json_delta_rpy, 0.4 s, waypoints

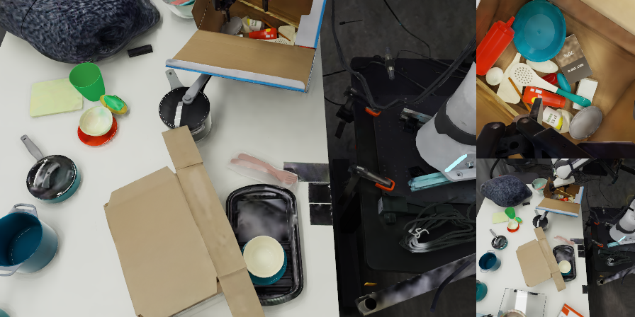R 486 -246 156, -5 1 -100, 93 35 -4, 88. Camera 438 498 854, 6 -46 -89, -100 -7 -3

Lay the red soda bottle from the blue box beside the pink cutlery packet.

{"arm": {"position": {"x": -37.6, "y": -64.2, "z": -65.7}, "rotation": {"roll": -7.8, "pitch": 2.0, "yaw": -19.2}}}
